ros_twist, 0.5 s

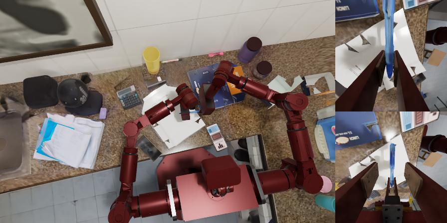R 409 -58 210, -15 18 -97, -98 9 17, 39. L 406 22 163, -18 -9 -98, -98 9 17, 10. Camera 164 163 1345, 22 -4 -98, -17 -99 0

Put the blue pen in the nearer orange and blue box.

right_twist: {linear: {x: -0.007, y: 0.014, z: -0.047}, angular: {x: 0.00, y: 0.00, z: 0.00}}
right_gripper: {position: 0.044}
left_twist: {linear: {x: 0.000, y: 0.000, z: 0.000}, angular: {x: 0.00, y: 0.00, z: 0.00}}
left_gripper: {position: 0.000}
